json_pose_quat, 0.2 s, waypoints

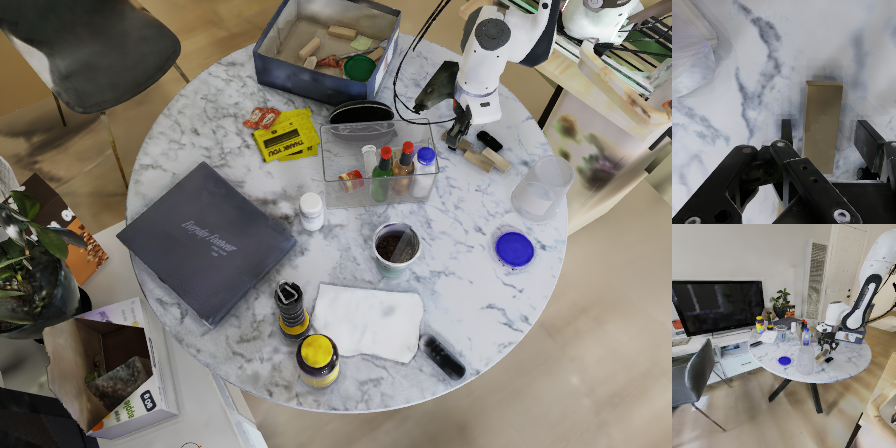R 450 -15 18, -1 1 -100, -97 -24 1, 53. Camera 1200 360 1094, -30 -33 -89, -74 67 0
{"arm": {"position": [0.450, -0.015, 0.018], "rotation": [0.000, -0.787, 0.616, 0.005], "gripper": 0.053}}

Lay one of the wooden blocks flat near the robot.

{"arm": {"gripper": 0.048}}
